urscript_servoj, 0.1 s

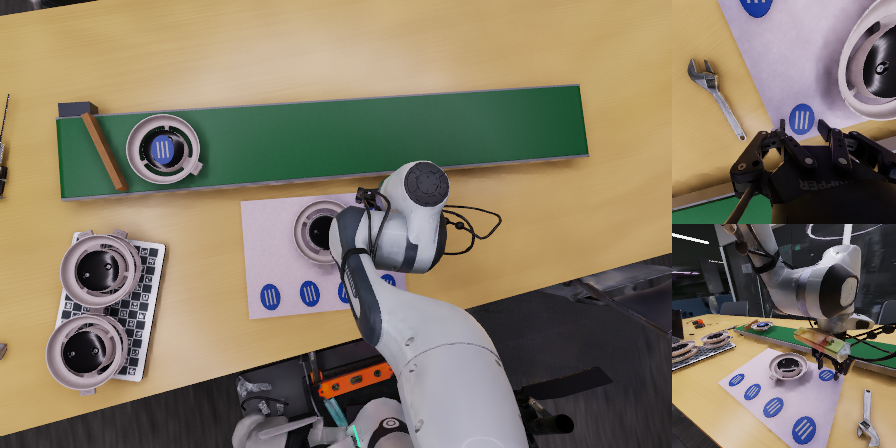R joints 23 17 -25 -130 12 146 8, 539 -23 17, 0 -1 -100, 34 94 -1, 62. Camera 459 171 893, 5 -10 -99, -8 -99 9
servoj([0.4018, 0.3054, -0.4330, -2.2684, 0.2098, 2.5553, 0.1455])
rq_move(76)

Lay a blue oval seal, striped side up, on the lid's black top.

servoj([0.3953, 0.3317, -0.4216, -2.2640, 0.2310, 2.5523, 0.1412])
rq_move(75)
